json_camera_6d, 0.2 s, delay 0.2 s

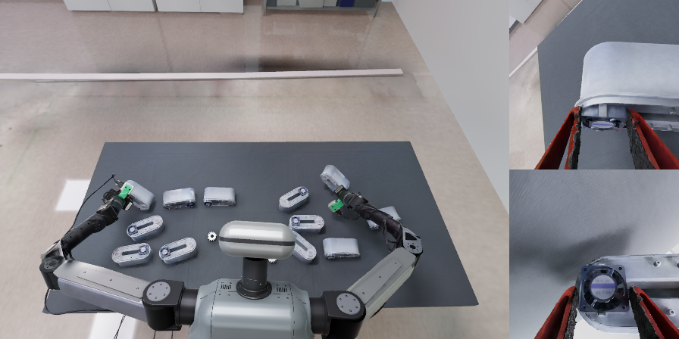R 421 117 1419, -2 -11 99, -67 -73 -10, 38. L -599 113 1327, -16 -28 95, 77 57 30, 39. Camera 1303, 2 -57 -82
{"right": {"position": [0.421, 0.117, 1.419], "rotation": [-0.739, 0.671, 0.059, -0.674, -0.733, -0.097], "gripper": 0.038}, "left": {"position": [-0.599, 0.113, 1.327], "rotation": [0.622, -0.772, -0.129, 0.767, 0.568, 0.297], "gripper": 0.039}}

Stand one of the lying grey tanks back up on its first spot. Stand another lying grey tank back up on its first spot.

{"right": {"position": [0.410, 0.116, 1.406], "rotation": [-0.909, 0.414, 0.035, -0.415, -0.899, -0.141], "gripper": 0.000}, "left": {"position": [-0.583, 0.101, 1.313], "rotation": [0.816, -0.577, 0.010, 0.551, 0.785, 0.282], "gripper": 0.000}}
